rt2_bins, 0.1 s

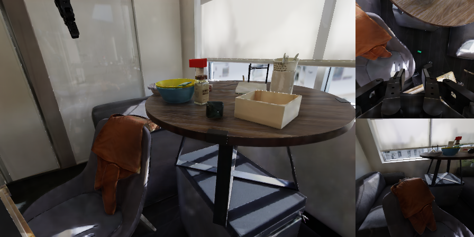R 379 10 275, 7 -16 -98, -37 -92 12, 30. Camera 72 -612 203, 74 56 -37, 58 -81 -5

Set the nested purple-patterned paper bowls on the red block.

0 143 128 120 115 125 151 166
